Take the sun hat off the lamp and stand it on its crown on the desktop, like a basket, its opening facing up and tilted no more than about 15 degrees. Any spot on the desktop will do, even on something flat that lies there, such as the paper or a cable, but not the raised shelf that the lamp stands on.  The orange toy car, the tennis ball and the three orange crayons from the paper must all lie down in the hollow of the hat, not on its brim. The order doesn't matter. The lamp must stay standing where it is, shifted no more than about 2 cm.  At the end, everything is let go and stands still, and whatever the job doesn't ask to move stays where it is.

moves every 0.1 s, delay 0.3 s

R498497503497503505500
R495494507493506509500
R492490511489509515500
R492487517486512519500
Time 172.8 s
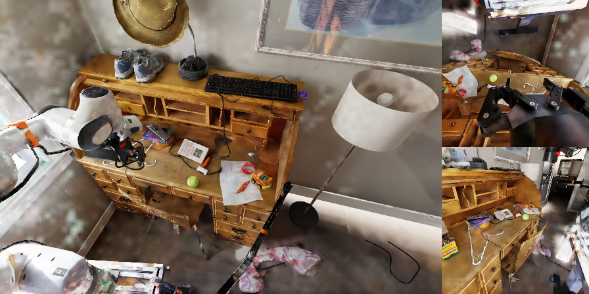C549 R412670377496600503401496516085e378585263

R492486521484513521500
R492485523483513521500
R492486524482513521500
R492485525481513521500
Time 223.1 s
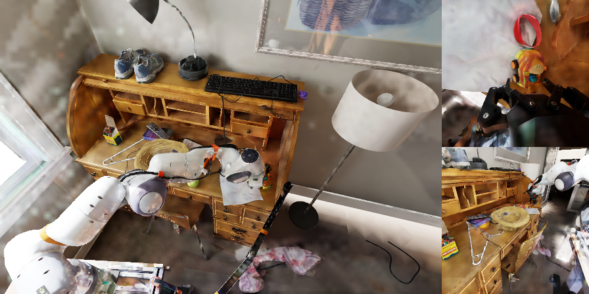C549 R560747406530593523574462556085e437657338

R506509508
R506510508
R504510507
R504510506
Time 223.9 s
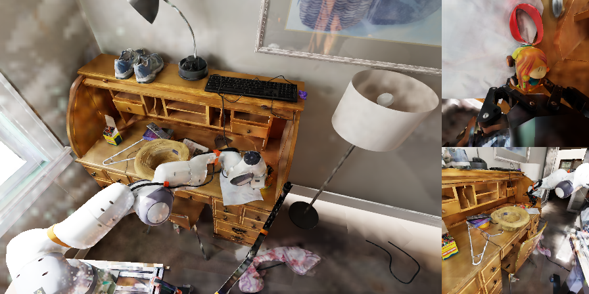C549 R562750408530592524573462556085e441667335

R499505504
R499504504
R499504504
R500504503
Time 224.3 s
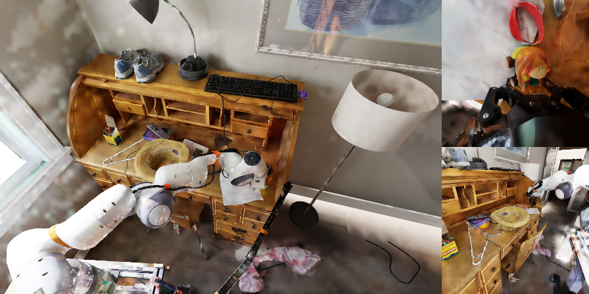C549 R563751408530592524573462556085e441669335

R500503501
R500503500
R500503499
R500502499
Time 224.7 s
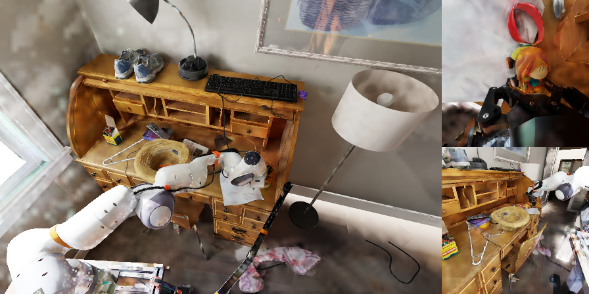C549 R562752409530592524573461556085e441670334

R500502499
R500502498
R500502498
R500502499
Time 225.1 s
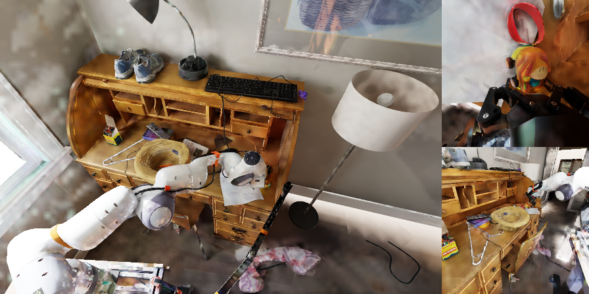C549 R563752409530592524573461556085e442671334

R500501499
R500501499
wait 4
R501500499498498498500
R502498500495496496500
R502499501494495494500
R503501502493494493500
R502502502495495495500
R502503502497496496500
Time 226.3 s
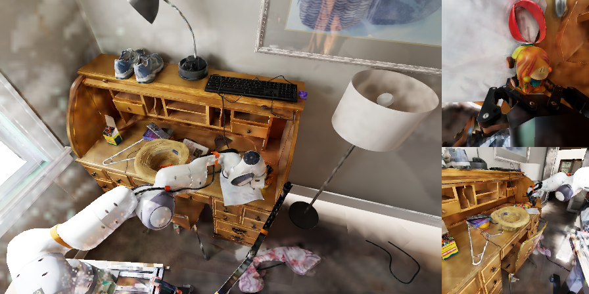C549 R563752409532592521571462559085e441672334

R502503502499497497500
R502503502499498498500
R502503502499498498481
R501502502500498498481
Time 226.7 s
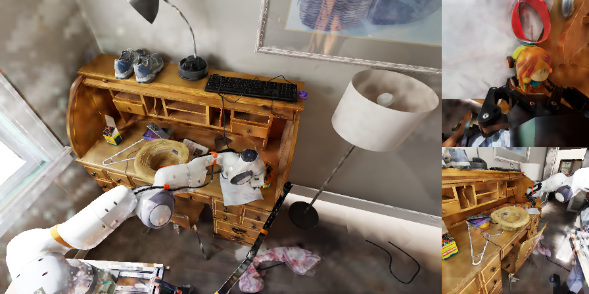C549 R563752409534592519569462562085e441672335

R501503502500498499481
R501503502
R501503502
R501503502e500501499
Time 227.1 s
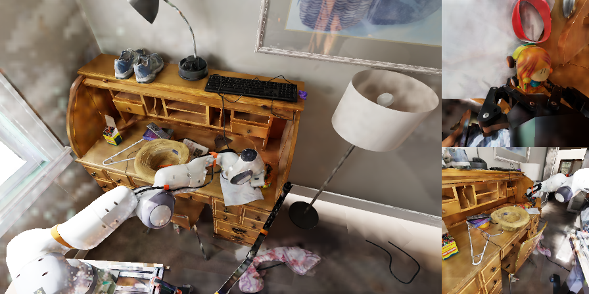C549 R563752409535592518568462563083e441673334

R501503501e500501500
R501503501e500500500
R500503501
R500503501
R500503501
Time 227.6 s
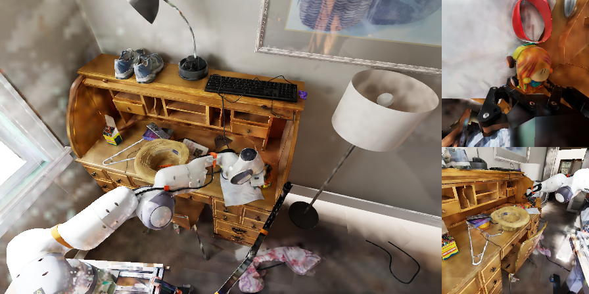C549 R563752409535592518567462564083e441673334

R500503501
R500503501
R500503501
R500503501
